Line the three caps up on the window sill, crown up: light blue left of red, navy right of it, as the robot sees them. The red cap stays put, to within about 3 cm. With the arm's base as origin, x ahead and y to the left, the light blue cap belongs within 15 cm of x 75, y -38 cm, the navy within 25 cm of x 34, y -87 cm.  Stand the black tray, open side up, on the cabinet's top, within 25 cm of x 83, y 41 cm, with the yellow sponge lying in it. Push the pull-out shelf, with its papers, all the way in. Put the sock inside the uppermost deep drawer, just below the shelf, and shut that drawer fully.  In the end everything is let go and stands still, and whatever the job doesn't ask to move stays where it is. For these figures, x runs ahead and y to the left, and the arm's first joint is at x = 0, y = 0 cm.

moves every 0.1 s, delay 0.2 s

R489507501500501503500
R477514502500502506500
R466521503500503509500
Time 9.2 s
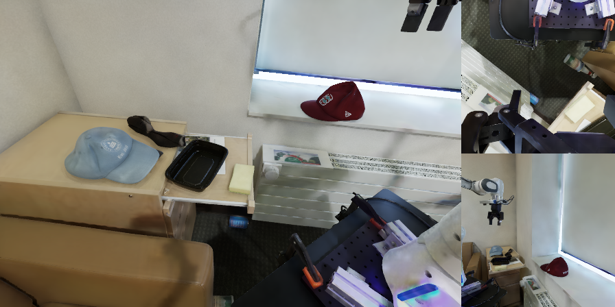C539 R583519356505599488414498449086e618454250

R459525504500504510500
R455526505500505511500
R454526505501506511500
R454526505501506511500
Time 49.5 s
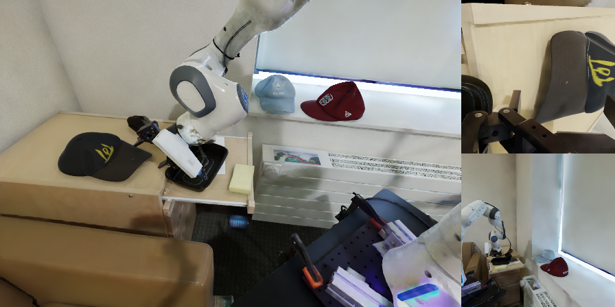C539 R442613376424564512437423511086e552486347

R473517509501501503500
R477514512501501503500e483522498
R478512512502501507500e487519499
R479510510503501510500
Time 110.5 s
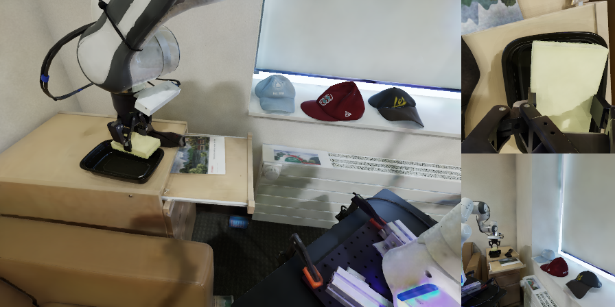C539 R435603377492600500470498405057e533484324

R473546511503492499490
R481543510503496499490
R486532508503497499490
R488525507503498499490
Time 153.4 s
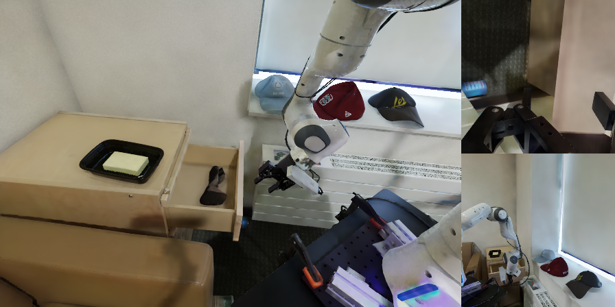C539 R539661392440580502420440504066e572497362

R492514505501502504500
R491509505501502503500
R490505504
R489503504
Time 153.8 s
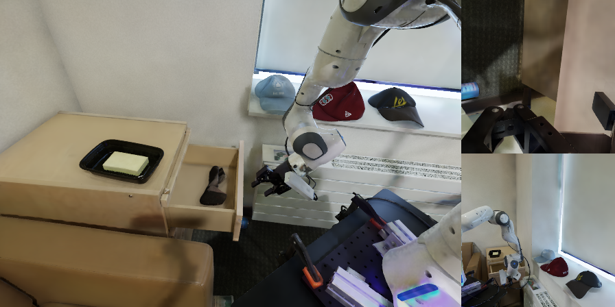C539 R537666393437577502423437504066e573503364

R490503503
R491503502
R492504501
R495504501
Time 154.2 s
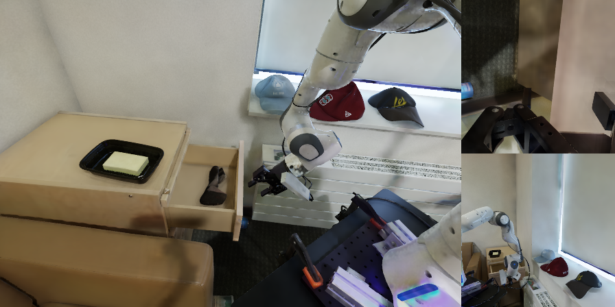C539 R533666394435576503424435504066e573504364

R498504500
R500503500
R501503500
R501503500
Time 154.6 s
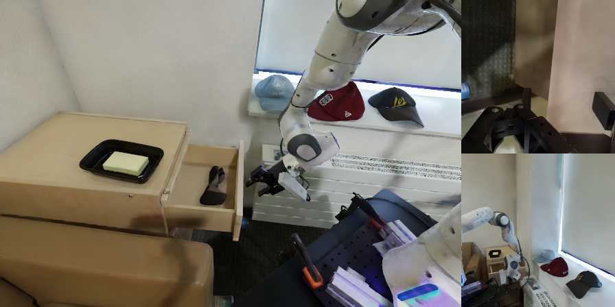C539 R532667394435576503424435504066e573505364

R501503500
R502503499
R503502499
R503501500
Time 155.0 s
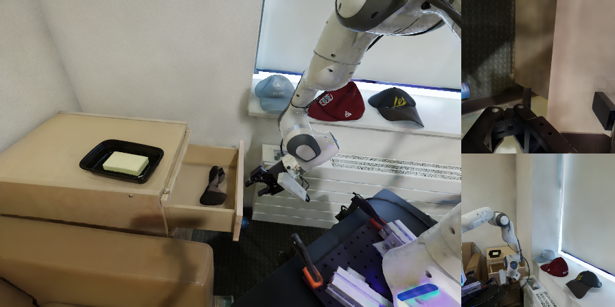C539 R531667394435576504424435505066e572505364

R503500501
R503500501
R502499501
hold
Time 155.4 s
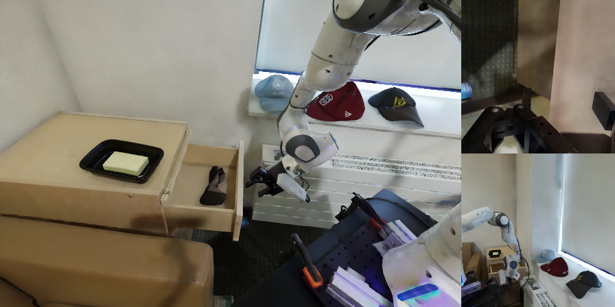C539 R532668394436577504423436505066e571505364

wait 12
R494499500
R490499500
R485499501
R483500501
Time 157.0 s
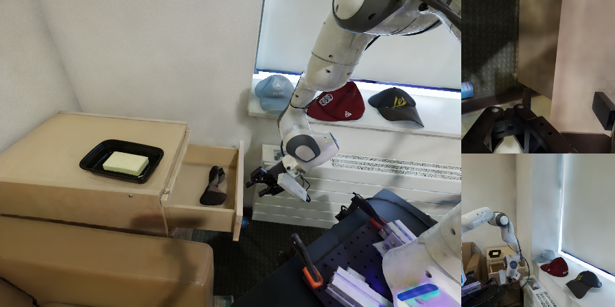C539 R531667394436577504423436505066e571505364

R483501501
R484502501
R479503501
R471502501
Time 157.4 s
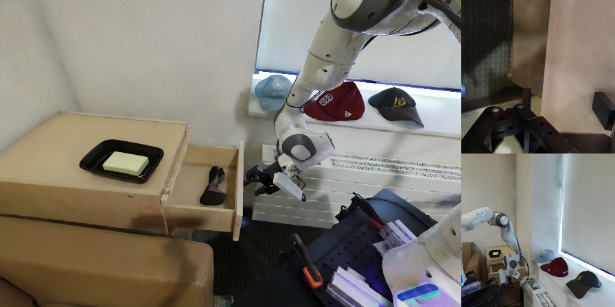C539 R527667395435576504424435503066e569505363

R459502502
R449502503
R442503503
R440504503
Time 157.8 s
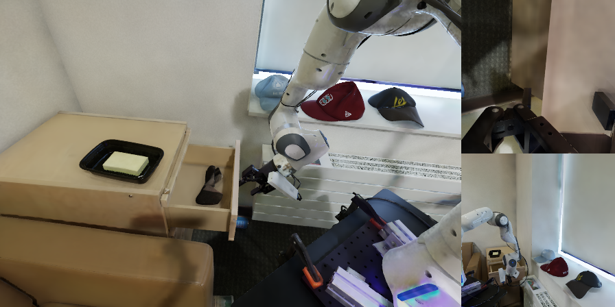C539 R521666395436577504423436504066e566506362

R440505503
R442506503
R443506504
R444507504
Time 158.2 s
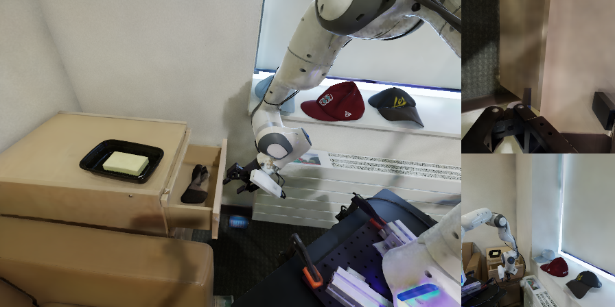C539 R506666396436577504423436503066e560508360

R444507504
R444507504
R445507504
R445507504
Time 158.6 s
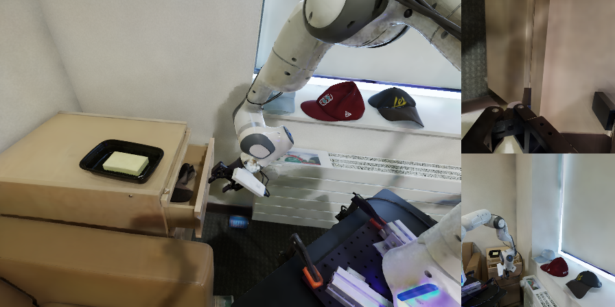C539 R492666397436577504423436504066e554511357

R459507503
R466508503
R473508503
R476508503
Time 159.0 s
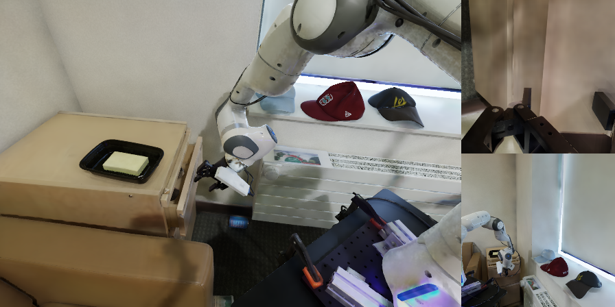C539 R480665397436577504423436504066e549514355

R477508503
R478508503
R479508503
R481508503
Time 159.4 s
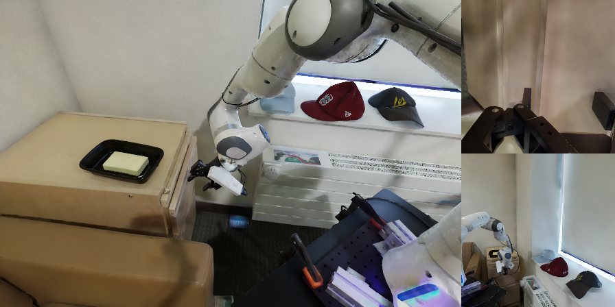C539 R475665398436576504424436504066e546516353

R483508502
R484508502
R485508502
R483508502
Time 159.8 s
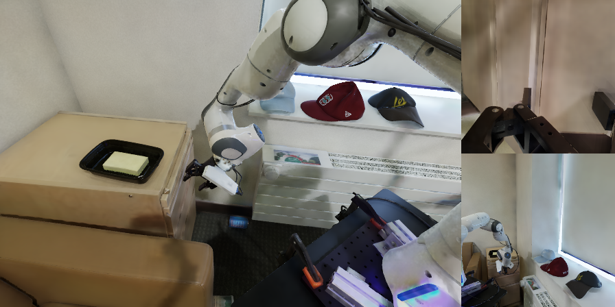C539 R472666398436577504423436504066e545518352

R481507502
R478506502
R475505501
R475504501
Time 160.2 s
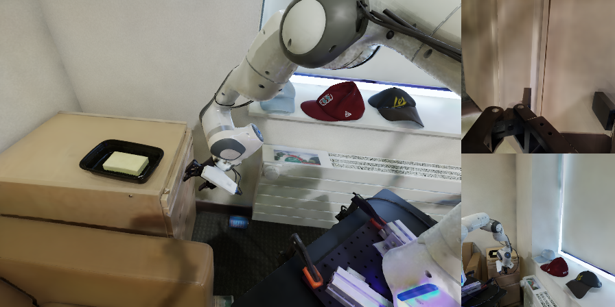C539 R472666398437578504422437505066e544519352

R475504501
R475503501
R475503500
R475502500
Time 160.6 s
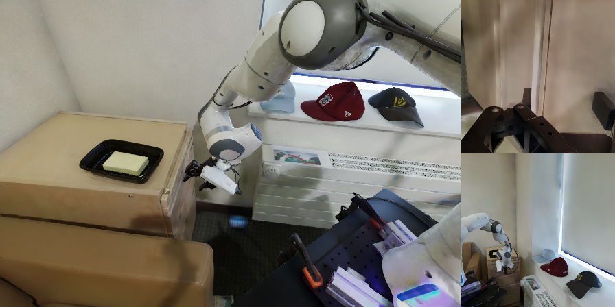C539 R472667398438579504422438505066e545519352

R475502500
R475502500
R475502500
R484502500
R493502500
R506500500
R519499500
R530488499
R540478498
R546460496
R549446493
